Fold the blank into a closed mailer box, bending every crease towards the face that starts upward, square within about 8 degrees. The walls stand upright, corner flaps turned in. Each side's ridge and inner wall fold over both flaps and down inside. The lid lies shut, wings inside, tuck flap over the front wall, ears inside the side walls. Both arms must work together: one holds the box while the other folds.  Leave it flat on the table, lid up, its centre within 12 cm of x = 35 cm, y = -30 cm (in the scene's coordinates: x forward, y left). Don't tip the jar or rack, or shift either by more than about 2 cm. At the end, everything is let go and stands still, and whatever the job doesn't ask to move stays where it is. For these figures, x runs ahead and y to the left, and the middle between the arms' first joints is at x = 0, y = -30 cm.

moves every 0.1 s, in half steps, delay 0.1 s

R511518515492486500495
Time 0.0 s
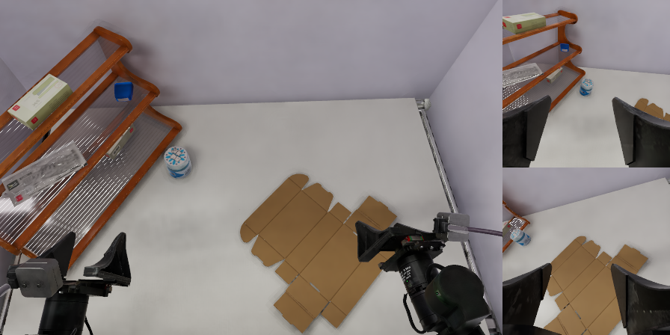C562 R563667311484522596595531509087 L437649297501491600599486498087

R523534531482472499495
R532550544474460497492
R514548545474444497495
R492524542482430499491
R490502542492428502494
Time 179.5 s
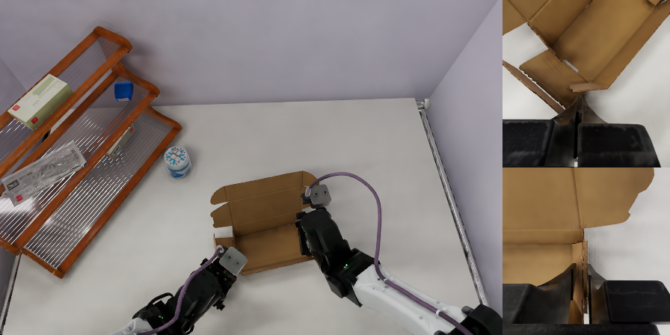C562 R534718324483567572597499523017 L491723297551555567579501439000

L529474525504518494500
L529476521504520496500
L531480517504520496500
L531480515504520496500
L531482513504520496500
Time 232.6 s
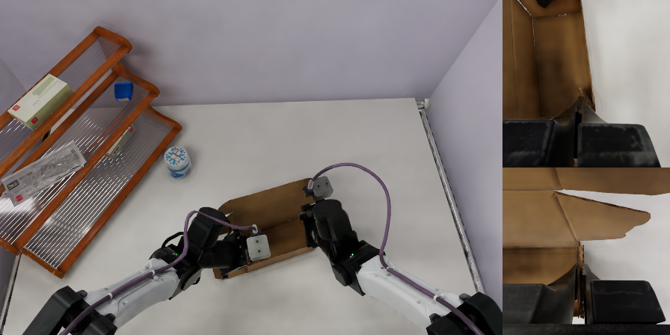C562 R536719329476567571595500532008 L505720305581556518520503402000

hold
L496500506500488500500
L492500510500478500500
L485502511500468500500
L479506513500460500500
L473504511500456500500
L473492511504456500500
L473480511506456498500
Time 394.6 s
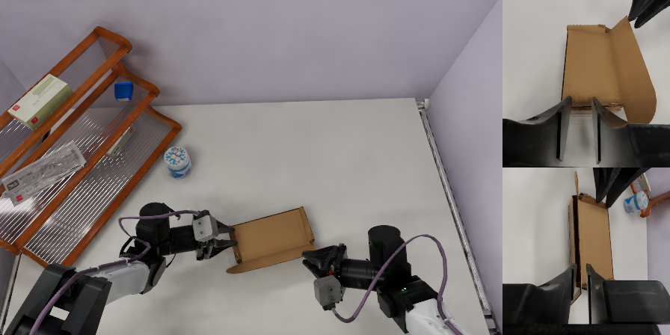C562 R530705300411542517483434573017 L493712316595518525525502403030

R487496481500486504500
R487494481498490504500
R489496481498490504500
R489496483498492504500
R491496486498492504500
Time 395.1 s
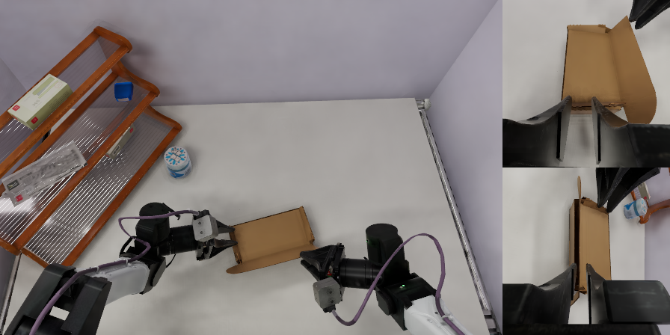C562 R529705300410541515480432571017 L493712316595518525525502403030

R492496490
R496498494
hold
hold
hold
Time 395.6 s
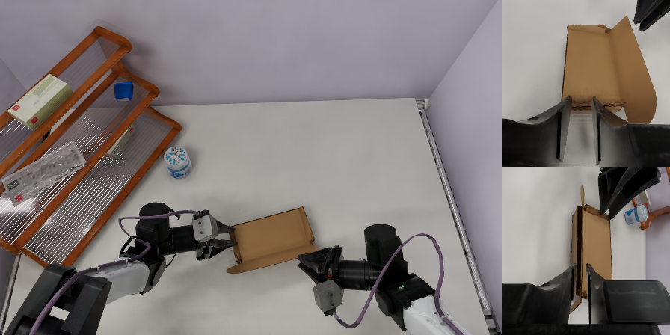C562 R528705298409540511479433571017 L493712316595518525525502403030

hold
R484502499498506496500 L498498498
R466506498496510490500 L496496498
R454508502497514486500 L494496498
R457508512499522484500 L492498496
R477504525501526488500 L494498494
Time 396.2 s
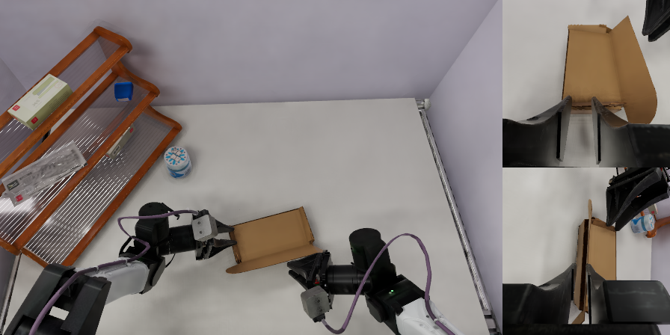C562 R522706294410544507474435572017 L493712317595517526526502403030

R484504535502524492500 L496502494
R488506540502522496500 L498504494
R490504538504518498500 L498504494
R489504532504514500500 L498506494
R487500531506514500500 L498508494
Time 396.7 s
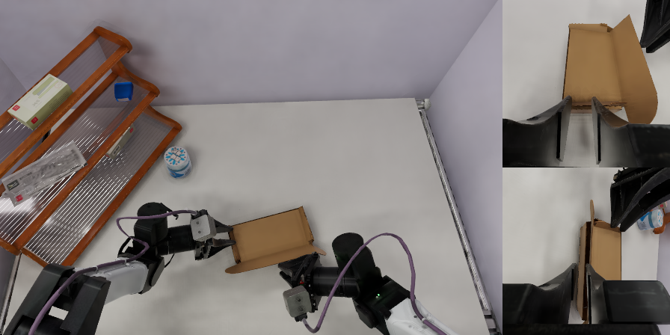C562 R518708295413548511475438574017 L492711317595517526526502403030

R485500529506512500500 L498510494
R485504527504512500496 L500510492
R487504527504512500500 L500512492
R487506529504512500500 L500514492
R491504528504512500500 L500514492
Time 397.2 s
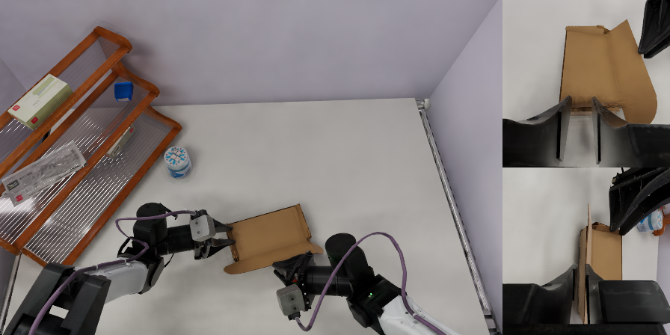C562 R514709295413548511475438574013 L492712317595517526526503404030

R493498528506512500500 L500514490
R497492526506512502500 L500514490
R499490526506512502500 L500514490
R499492524506510500500 L500514490
R501492524506510500500 L500514490494502502500
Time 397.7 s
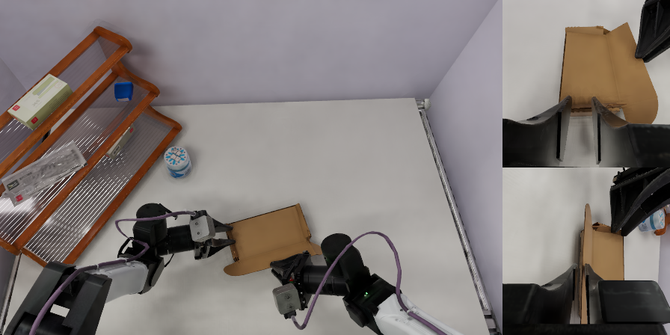C562 R513710296413548512475438574013 L492712317595516526526504403030

R501494520504508500500 L500512492494502502500
R501496514504506500500 L500512492494502502500
R502498508 L500512492494502502500
R502500504 L500512492494502502500
L500512492494502502500
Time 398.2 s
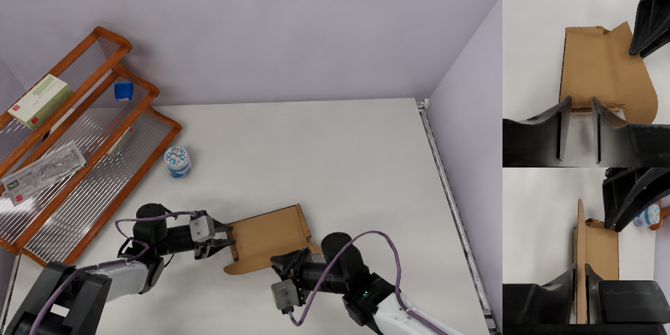C562 R513710299414548516478436574013 L492712317595516526526504403030

L500512492494502502500
L500512492494502502500
L500512492494502502500
R498506500514498505500 L500512492494502502500
R496512502530496509500 L500512492494502502500
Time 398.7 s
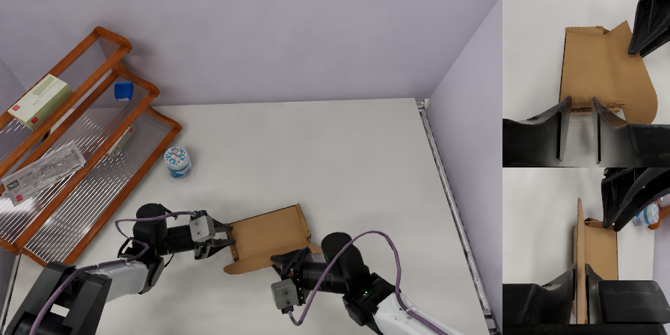C562 R513709299414547517479435573013 L492712317595516526526504403030

R498514500528496507493 L500512492494502502500
R502518492520496503493 L500512492494502502500
R502504496514498503500 L500512492494502502500
R502502494510498500500 L500512492494502502500
R504510490506498498500 L500512492494502502500
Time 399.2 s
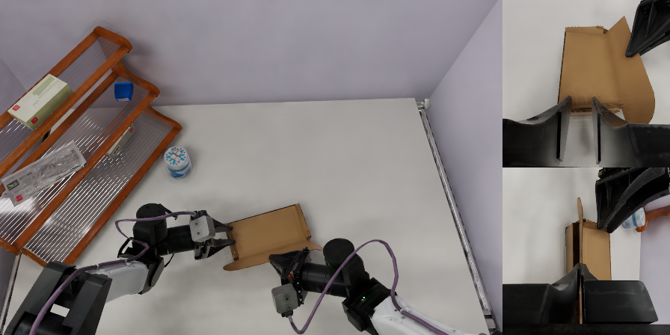C562 R512710301412542522482427566004 L492712317595516526526504403030

R506512490 L500512492494502502500
R506510490 L500512492494502502500
R504510492 L500512492494502502500
R502506494 L500508494494502502500
R502504496 L500504496494502502500
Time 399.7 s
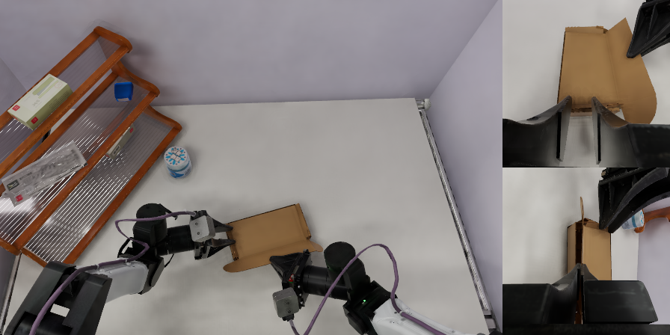C562 R513711300412541522481425564004 L492712317595516526526504403030

R502502496 L500502498494502502500
L500498498
L500492500
L500486500
L496486498
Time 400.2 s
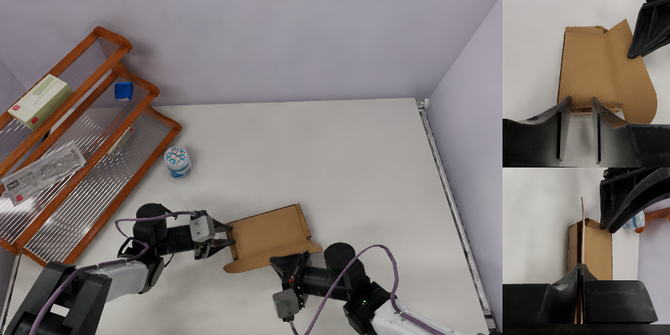C562 R513711299412542522480425564003 L492712317595516526526504403030

L492486498
L488486495
L486486495
R502504500 L488490495
R502506500 L490496498
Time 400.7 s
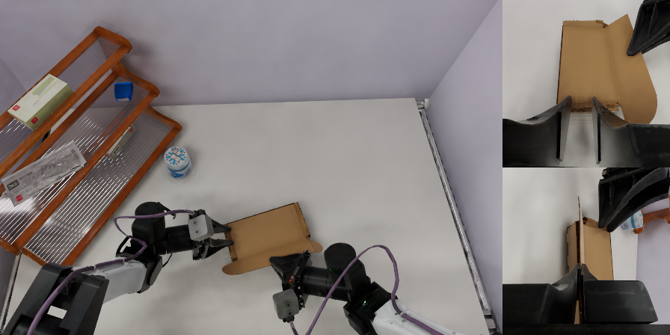C562 R513710299412541522481425563003 L491712317595517525525502403030

R502506500 L492498498
R502506500 L492502496
R502506500 L492504496
R502506500 L494506494
R502504500 L494508494
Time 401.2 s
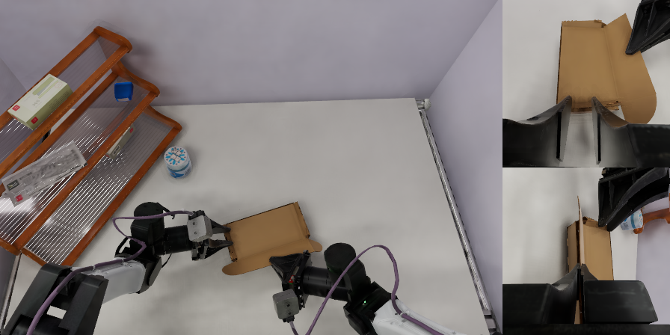C562 R513710299412541522481425563003 L491712316595517525525503403030

R502504500 L494510492
R502504500 L494510494
R502504500 L494510494
R502504500 L494510494
L494510494
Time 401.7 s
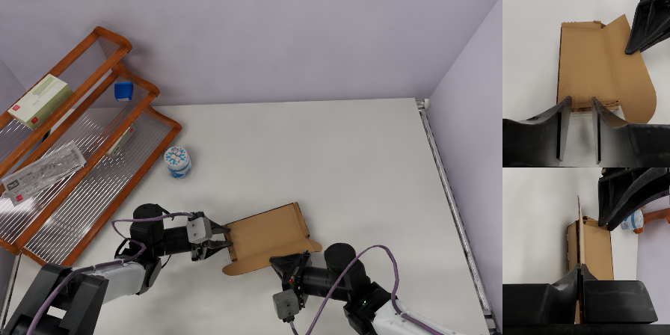C562 R513710299412541522480425563004 L491712316596516525525504403030

L494510496
L494510496
L494510496
L494510496
L494510496
L494510496
R500496500496500500500 L494510496
R500492500494500500500 L494510494
R498486502492500498500 L492510494
R496476504492500500500 L492510496
R496468506 L492510498
R496464506496500502500 L492510498
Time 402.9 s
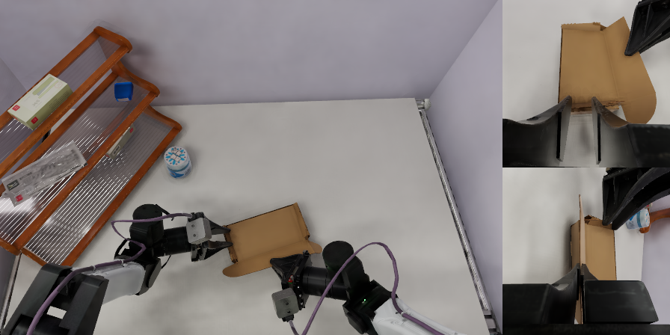C562 R513711299413545520478428566004 L491712316596516524524504403030

R496460506 L494510498
R496458508498500504500 L494508498
R496456510 L494510500
R493456512498500504500 L494508500
R493456512 L494508500
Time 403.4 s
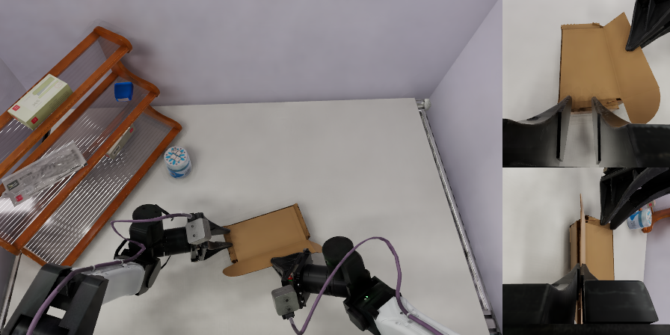C562 R513709299414547518477431568004 L491712315596516524524504403030

R491454512 L494508500
R491450514502500506500 L494508500
R491448514502500508500 L494508500
R491446516502500508500 L494508500
R489446516502500508500 L494508500
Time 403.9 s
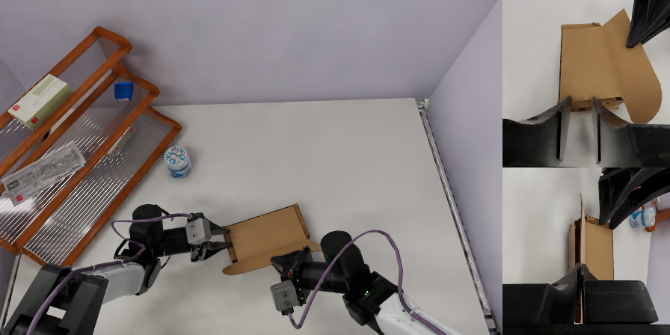C562 R513707299415549516476434571004 L491712315596516524524503403030

R487442517504500508500 L494508500
R487440517506498508500 L494508500
R485438519506498510500 L496508502
R485440517510498510500 L496508502
R483442515511496513500 L498508502
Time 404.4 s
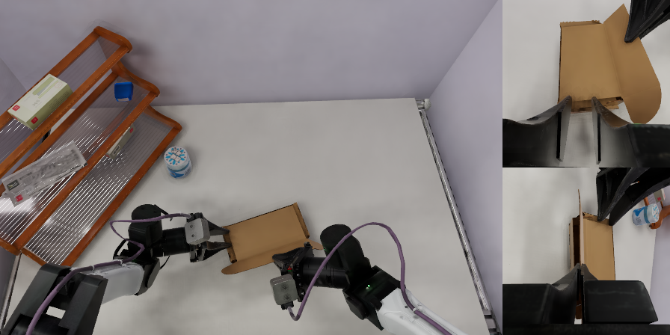C562 R514706300416552516475438574004 L490712315596515524524503403030

R481446511511496513500 L498508502
R481446513511496515500 L498508502
R481444513513496515500 L498508502
R481444515513496515500 L498508502
R481448513513496513500 L498508502
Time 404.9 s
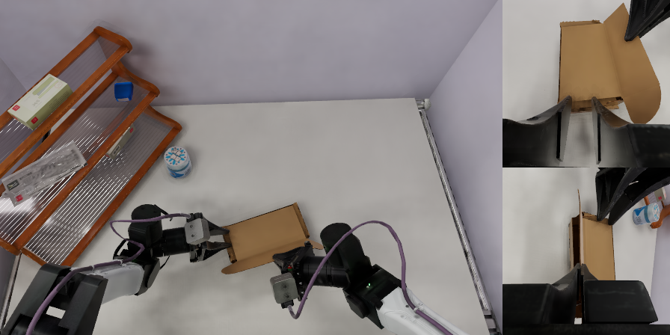C562 R514705300416552515476438575003 L490712315596515524524503403030

R485460511510498510500 L498508502
R490476508508498506500 L498508502
R494488506504498504500 L498506502
R494492504 L498508502
R496492502 L498506502
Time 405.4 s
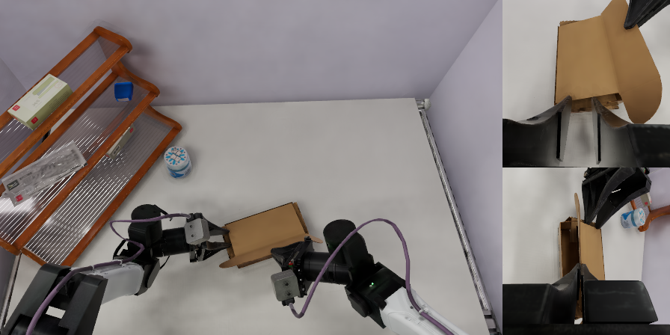C562 R513700302414548517478434572004 L490712315596515524524503403030

R496496502 L498506502
L498506502
L498506502
L500506502
L500506502
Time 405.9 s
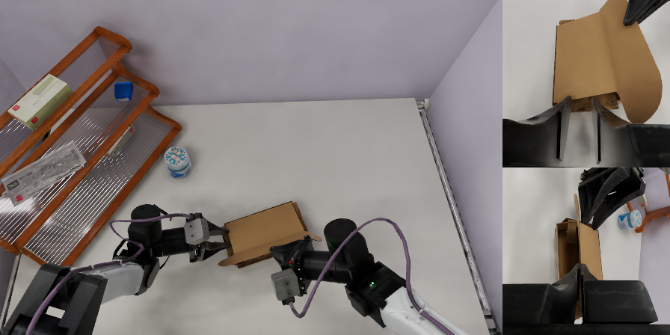C562 R512699302413546517478433571004 L490712315596515524524503403030

L500506502
R500500502 L500506502
R500496506496496498500 L500506502
R500496508 L500506502
R500498508492494498500 L500506502
R504510502490494494500 L500506502
R506516498488494491500 L500506502
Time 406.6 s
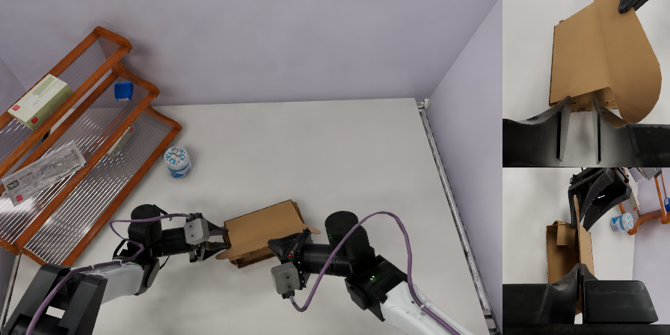C562 R511694305412544517479432570004 L490712315596515524524503403030

R506514498490496492500 L500506502
R506514498490498492500 L500506502
R506512498490498492500 L500506502
R506512498492500492500 L500506502
R506512500490500492500 L500506502
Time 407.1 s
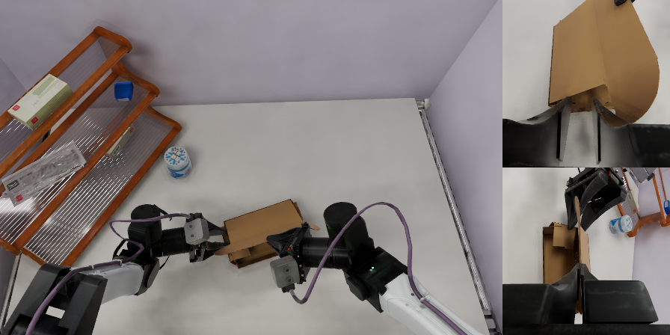C562 R510692307412545514477433570004 L490712315596515524524503403030

R508512500490500492500 L500506502
R508516500490500492500 L500506502
R508516500490500492500 L500506502
R508516500488500491500 L500506502
R508516500490500492500 L500506502
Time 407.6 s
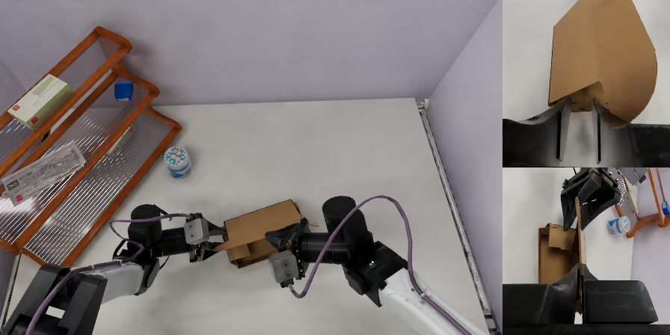C562 R509690308412545513477434571004 L490712315596515524524503403030

R506516500486500491500 L500506502
R506516500484500489500 L500506502
R506514504480500489500 L500506502
R506514504478500489500 L500506502
R508516502478500489500 L500506502
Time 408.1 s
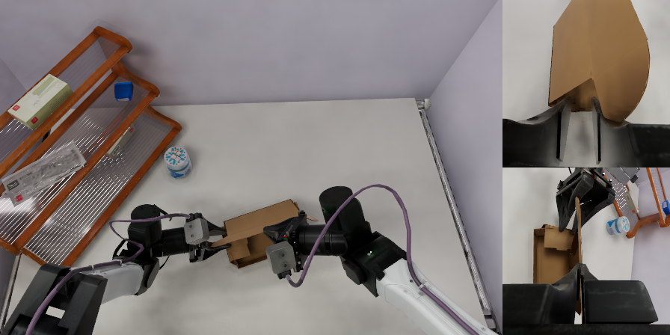C562 R508687310412546511476436573004 L490712315596515524524503403030

R510518498477500487500 L500506502
R510520500475500487500 L500506502
R510520500475500487500 L500506502
R510520500475500487500 L500506502
R510524494477502487500 L500506502
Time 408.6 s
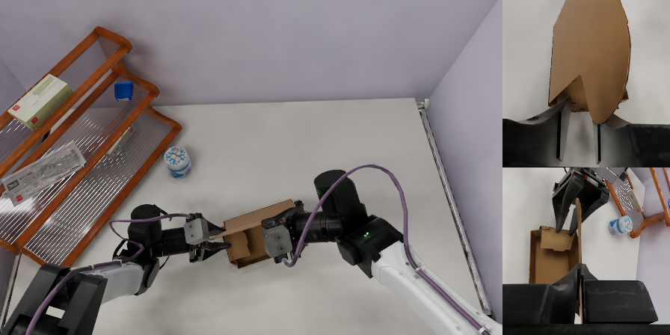C562 R507685313413549507474443578004 L490712315596515524524503403030

R512524497475502487500 L500506502
R512522497475502487500 L500506502
R510520500473502487500 L500506502
R512522497475502487500 L500506502
R514526491479502487500 L500506502
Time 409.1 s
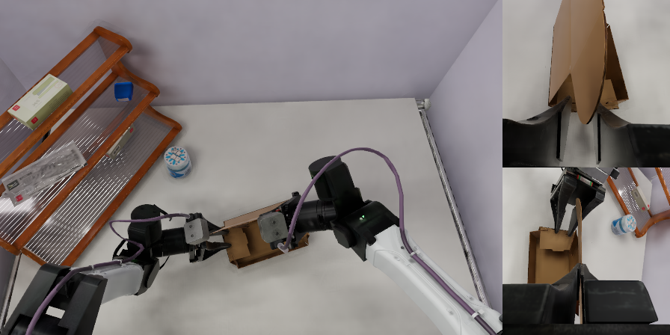C562 R506683316415552503472449582004 L490712315596515524524503403030

R517530485482502489500 L500506502
R517530485484502489500 L500506502
R515530485486502491500 L500506502
R515530485486502491500 L500506502
R513526489488502491500 L500506502
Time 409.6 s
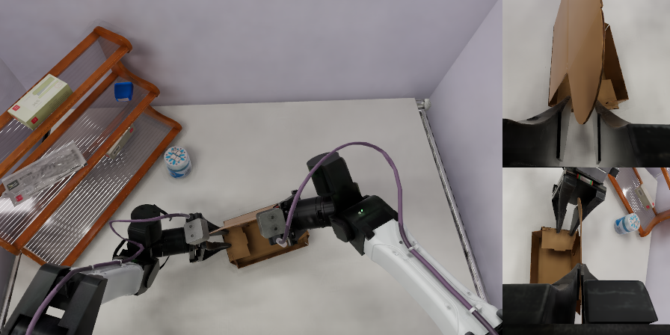C562 R506683316415553502472453583003 L490712315596515524524503403030

R510524490490500494500 L500506502
R508520492492500494500 L500506502
R506514496496500496500 L500506502
R504512498 L500506502
R502508502 L500506502
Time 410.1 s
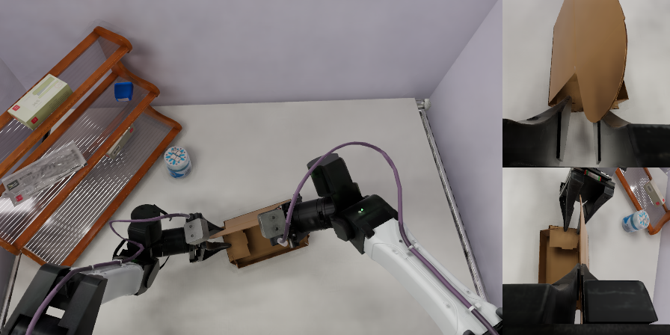C562 R508685314417555499471458586004 L490712315596515524524503403030

R502506502 L500506502
L500506502
L500506502
L500506502
R498496508498502498500 L502506504
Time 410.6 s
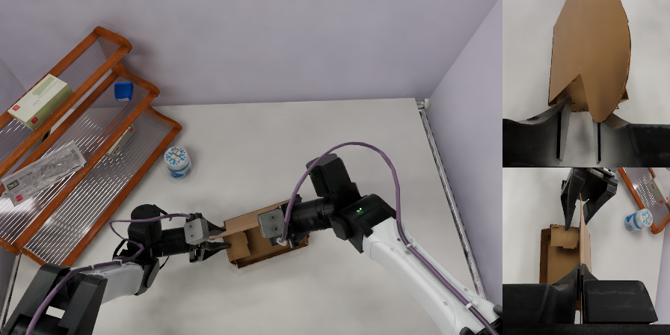C562 R508686314417556498470459586003 L490712315596515524524503403030

R495492514494500498500 L504506504
R493488520490500498500 L506506504
R489482526488500497500 L508506506
R489476524486500497500 L508506508
R489476520484500497500 L510506510
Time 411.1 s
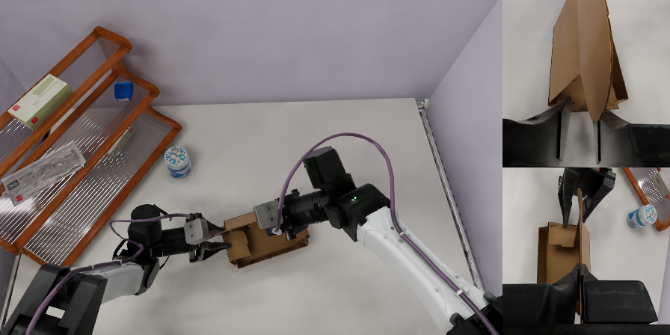C562 R507687317419559496470464588003 L490712315596515524524503403030

R489478518482500497500 L512506511498496504500
R491480516480498497500 L514506511498496504500
R491482514478498497500 L515504513498496504500
R489482512476498497500 L517504513498496504500
R490482508476498499500 L515504513498496504500
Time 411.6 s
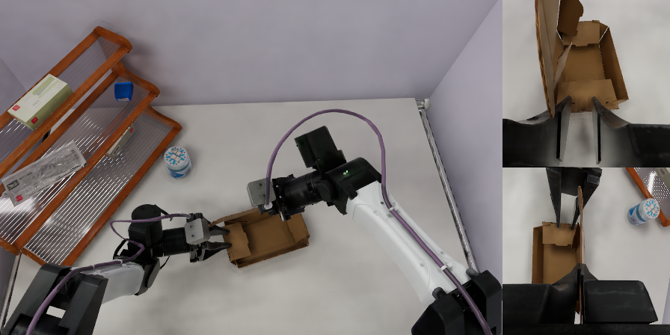C562 R506685323422562492470474592003 L490712315596515524523503403030

R488480505476496499500 L513504513498494504500
R486480503476496501500 L512506511498494504500
R486480501476496501500 L512506511498494504500
R488480497478496503500 L512504511
R488480495478496503500 L510504510
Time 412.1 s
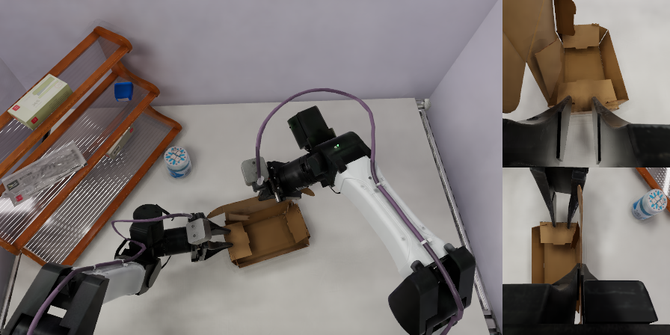C562 R505684329425565486470485594003 L491712315596516524523504403030

R486480495480496503500 L510504508
R486480499480496503500 L510504508
R488480493484496505500 L510504508
R491482488486496507500 L510504508
R493482482490496508500 L510504508
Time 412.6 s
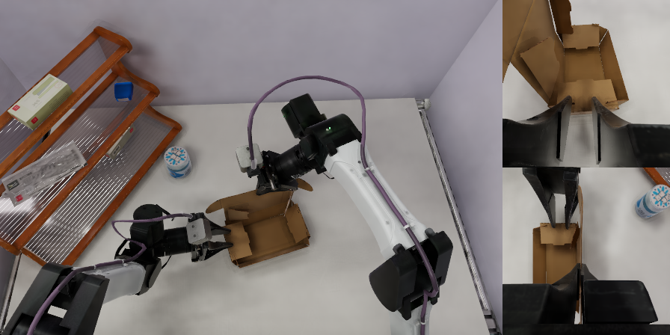C562 R504684331427565480469494595003 L491712315596516524523504403030

R493478486494498508500 L510504508
R490478490496498510500 L510504510
R490480492496498510500 L510504510
R490482492496498508500 L510504508
R494486496498498506500 L510504508
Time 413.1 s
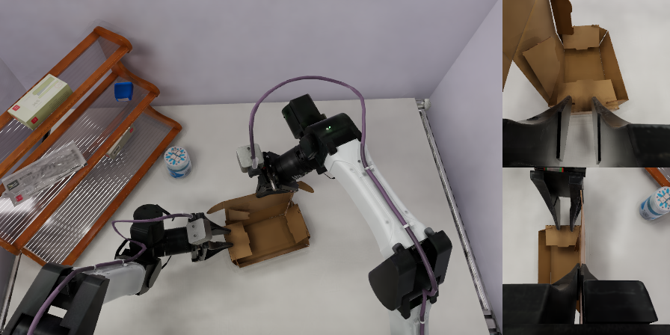C562 R504683330426564478469497595003 L491712315596516524524504403030

R496494498 L510504510
L510504508
R500506500 L510504510
R500504502 L510504510
L510504510
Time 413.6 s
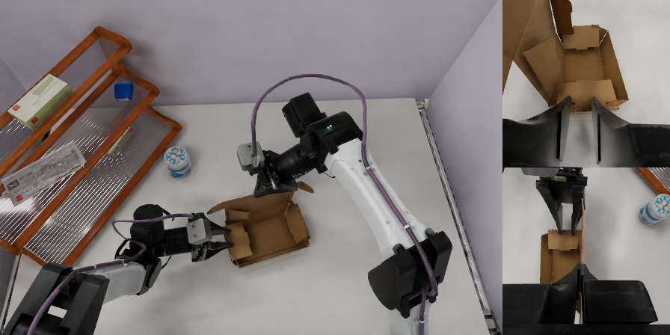C562 R503681329425561476468497595003 L491712315596516524524504403030

L510504508
L510504510
L510504510
L510504510
L510504510
L510504508
L510504510
R498500510506500500500 L510504510
R495500518512500503500 L510504510
R491500528516500505506 L510504508
R488500536520498507506 L510504510
R488502538518500505507 L510504510
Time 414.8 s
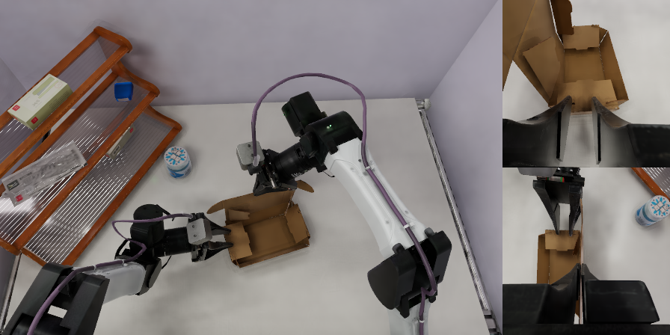C562 R502681330424561478468494594006 L491712315596516524524504403030

R488504540518500505500 L510504508
R488504540516500505505 L510504508
R490502540514500503500 L510504508
R490502540516500503505 L510504508
R490504538516502503500 L510504508
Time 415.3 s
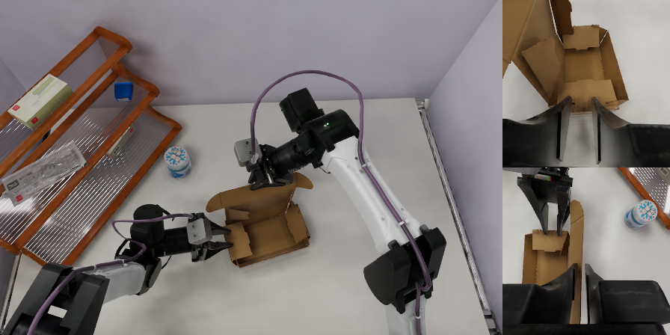C562 R500682335423560481467488594014 L491712315596516524524504403030

R492506534514502503505 L510504508
R492506538514502503500 L510504508
R492510542516502503507 L510504510
R490512544518502503505 L510504508
R492508540518502503500 L510504508
